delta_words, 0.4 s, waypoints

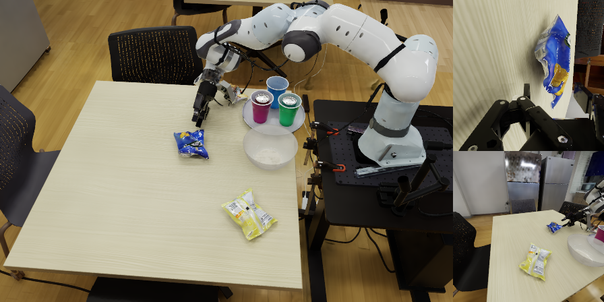R -115 1024 1055, -29 46 -84, -16 -89 -43, 59. Camera 1077, 0 75 66, 100 0 0

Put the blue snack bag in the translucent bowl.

R left 24 down 10 near 52 tipaway 0 open 1
